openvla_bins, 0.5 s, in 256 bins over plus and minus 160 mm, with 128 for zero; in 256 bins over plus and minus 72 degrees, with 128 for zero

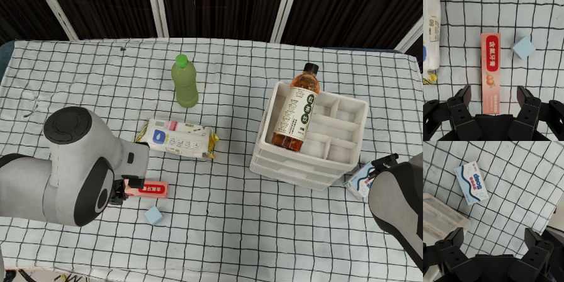R 380 122 688, 0 36 93, 33 88 -34, 85. L -209 98 762, 1 37 93, -7 92 -37, 65. Camera 871, 0 -37 -93

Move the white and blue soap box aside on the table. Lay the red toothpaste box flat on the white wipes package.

160 102 204 128 118 98 255 129 130 139 128 128 128 193
